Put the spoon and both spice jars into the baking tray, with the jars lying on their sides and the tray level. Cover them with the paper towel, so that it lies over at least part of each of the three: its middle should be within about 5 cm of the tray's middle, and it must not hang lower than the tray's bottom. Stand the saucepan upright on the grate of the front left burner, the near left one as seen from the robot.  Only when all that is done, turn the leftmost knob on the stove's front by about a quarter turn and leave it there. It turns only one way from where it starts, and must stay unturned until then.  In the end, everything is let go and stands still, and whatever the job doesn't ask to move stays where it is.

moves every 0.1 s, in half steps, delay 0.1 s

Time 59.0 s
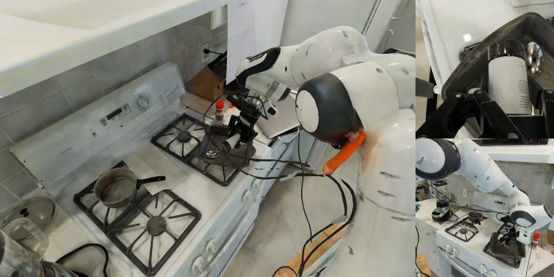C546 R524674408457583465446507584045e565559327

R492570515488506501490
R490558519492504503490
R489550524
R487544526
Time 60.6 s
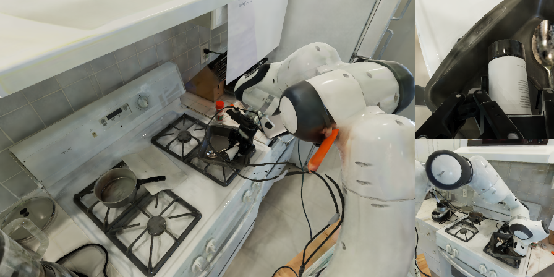C546 R524690408455581462450512586045e562566335

R495514513500498502513
R497508506500498500507
hold
R500500496
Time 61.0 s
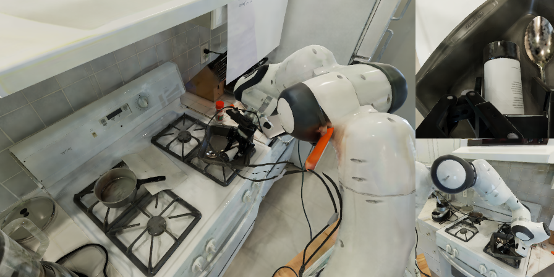C546 R523692410454580462449511585058e562569338

R501498494
R503496494
R503496494
R503496494
R503496494
R503496494
R503498496
R503498496
R503498496
R503498496
R503498496
R503498496
R503498496
R502498496
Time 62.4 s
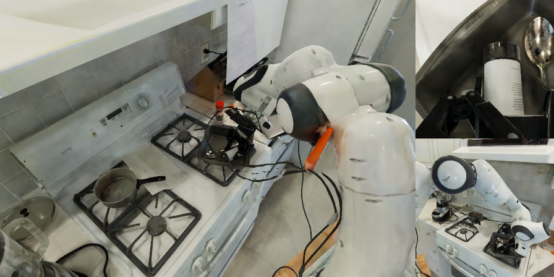C546 R523692410454580462448511585058e561569338

R502498496
hold
hold
hold
